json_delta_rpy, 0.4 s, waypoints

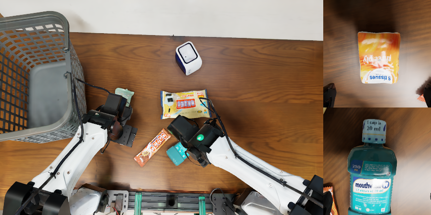R 200 -86 91, 19 -12 -97, -71 -71 -5, 97. L 230 193 80, 10 -2 -100, -26 -97 0, 85. Camera 69 44 819, 35 0 -94, 3 -100 1

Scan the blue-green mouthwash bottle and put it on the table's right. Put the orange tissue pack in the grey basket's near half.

{"right": {"position": {"x": -11.1, "y": 33.3, "z": -7.3}, "rotation": {"roll": 2.2, "pitch": 6.9, "yaw": -6.3}}, "left": {"position": {"x": 0.1, "y": 0.2, "z": 0.1}, "rotation": {"roll": 0.0, "pitch": 0.1, "yaw": 0.0}}}
